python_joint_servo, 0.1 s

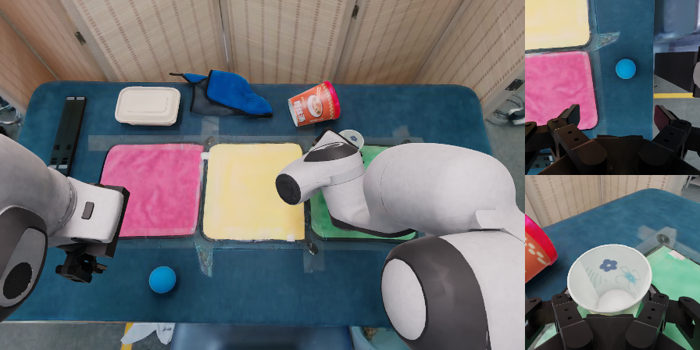R joints -5 37 16 -114 -110 133 96, 675 -234 48, 63 -52 -57, -64 -77 0, 66. L joints -1 -42 0 -153 1 112 45, 330 246 307, 1 1 -100, -100 4 -1, 85. Camera 215 -35 869, 41 4 -91, 5 -100 -2
right.servo_j([-0.088, 0.648, 0.271, -1.994, -1.928, 2.315, 1.680])
right.gripper.move(0.066)
left.servo_j([-0.018, -0.727, -0.005, -2.675, 0.016, 1.959, 0.792])
left.gripper.move(0.085)

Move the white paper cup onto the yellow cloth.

right.servo_j([-0.104, 0.533, 0.288, -2.066, -1.842, 2.331, 1.623])
